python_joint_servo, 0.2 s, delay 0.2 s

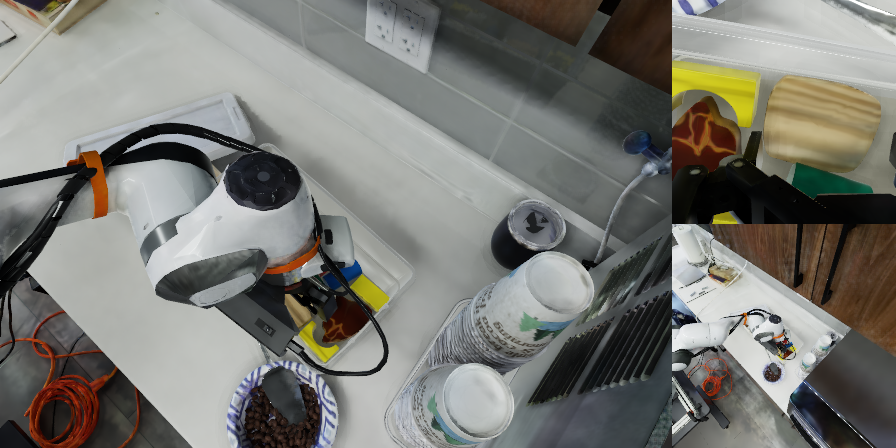R joints -26 58 1 -57 -2 116 -27, 708 -333 18, -1 0 -100, -4 100 0, 88. Camera 577 -527 707, 35 29 -89, 63 -78 0
arm.servo_j([-0.451, 1.014, 0.018, -0.994, -0.030, 2.020, -0.474])
arm.gripper.move(0.088)

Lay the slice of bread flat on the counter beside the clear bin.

arm.servo_j([-0.457, 1.040, 0.023, -0.979, -0.034, 2.031, -0.499])
